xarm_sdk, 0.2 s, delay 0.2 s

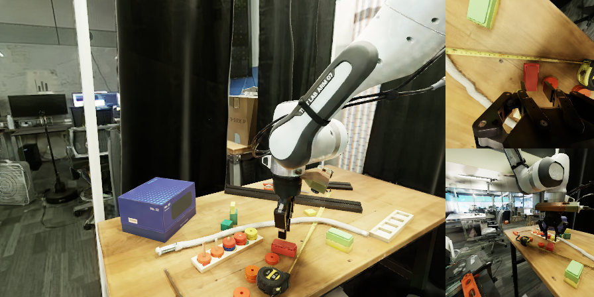R 474 -56 63, 0 1 -100, -35 94 1, 35. Camera 129 478 448, 72 -66 -24, -68 -73 -3
arm.set_servo_cartesian([474.0, -55.6, 62.7, 179.5, 0.2, -159.7])
arm.set_gripper_position(360)

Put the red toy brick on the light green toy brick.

arm.set_servo_cartesian([471.3, -56.0, 61.6, 179.5, 0.3, -159.9])
arm.set_gripper_position(364)
